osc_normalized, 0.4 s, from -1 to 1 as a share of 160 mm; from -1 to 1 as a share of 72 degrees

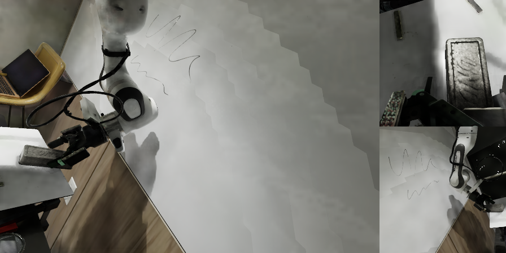R 374 23 73, -66 14 -73, 24 97 -4, 88. Camera 138 -462 499, 83 49 -25, 54 -65 54

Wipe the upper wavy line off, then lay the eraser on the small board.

[0.000, 0.001, -0.007, 0.000, 0.000, 0.000, -1.00]
